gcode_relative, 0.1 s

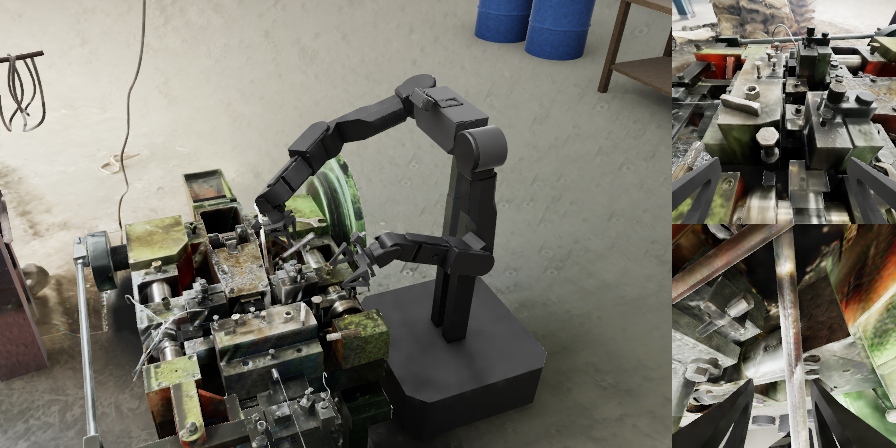R 515 -38 6, -36 24 -90, -56 -83 0, 44. L 445 249 75, 94 3 -34, 4 -100 2, 100. Camera 871 1506 1155, -26 -78 -56, -95 32 0

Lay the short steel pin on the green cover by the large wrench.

T1 G91 G1 X-3.4 Y-1.1 Z-2.0 A-0.7 B-1.0 C1.2 S44.3
T2 G91 G1 X0.0 Y0.0 Z0.0 A0.0 B0.0 C0.0 S99.5
